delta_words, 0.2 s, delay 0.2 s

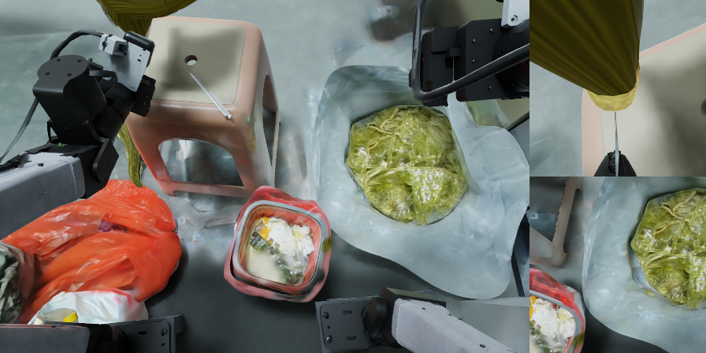R 214 300 224, -5 88 47, 100 0 10, 94. L -229 463 376, 9 32 94, 88 42 -22, 1. Camera 1011, 0 95 33, 100 1 0

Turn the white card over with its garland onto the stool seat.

R right 0 tipaway 0 L right 89 down 29 near 46 tipnear 10 cw 4 tipright 44 close 1
